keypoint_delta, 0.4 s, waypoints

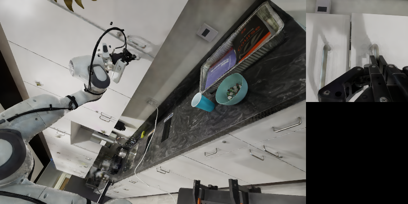R -170 -35 870, 33 58 75, -92 1 40, 9. Camera 529, -38 20 90, 47 88 0

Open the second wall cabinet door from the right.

R441500439504499496522498492
